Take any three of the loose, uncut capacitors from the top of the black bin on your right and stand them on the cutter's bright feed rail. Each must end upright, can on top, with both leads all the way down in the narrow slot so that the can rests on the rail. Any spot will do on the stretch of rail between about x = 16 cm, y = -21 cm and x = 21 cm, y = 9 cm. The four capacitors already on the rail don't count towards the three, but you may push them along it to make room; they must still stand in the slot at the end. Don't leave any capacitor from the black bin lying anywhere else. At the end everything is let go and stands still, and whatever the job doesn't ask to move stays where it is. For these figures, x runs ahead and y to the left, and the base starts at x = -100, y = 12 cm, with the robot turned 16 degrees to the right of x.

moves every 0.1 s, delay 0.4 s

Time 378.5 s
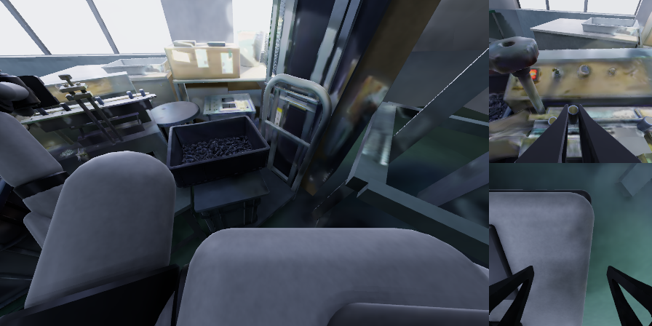C545 R563689272499600500600501500089e561598206 L353531355444525579582500557012e423570274

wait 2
L499503501
L498506502
L498507501
L499509501
L500511501
L500512500
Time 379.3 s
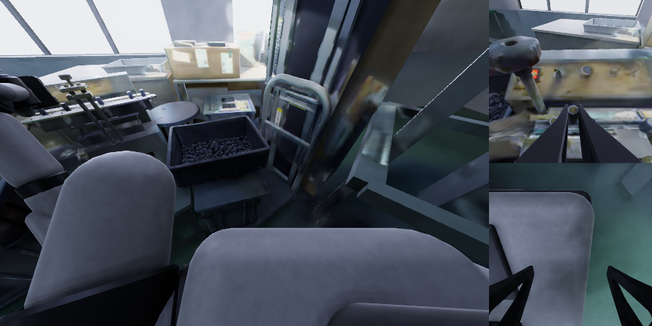C545 R563689272499600500600501500089e561598206 L352531355444525579581500558012e423570274

L500511500
L500511500
L500510500
L501510500
L501509500
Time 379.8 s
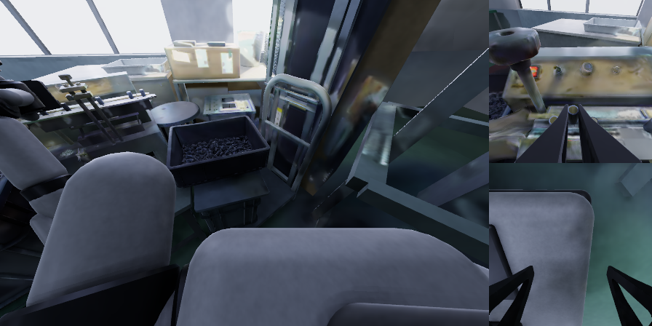C545 R563689272499600500600501500089e561598206 L351534355444525579581500558012e424571273

L501509500
L500508499
L500509499
L500509500
L501509500
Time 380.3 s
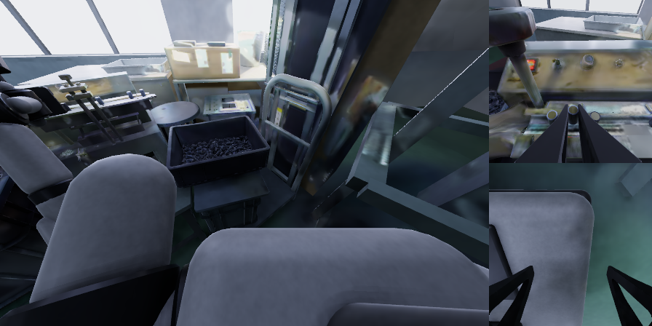C545 R563689272499600500600501500089e561598206 L351537355444525579581499558012e425573272

L501510500
L500510500
L500508500
L500507499
L500507499
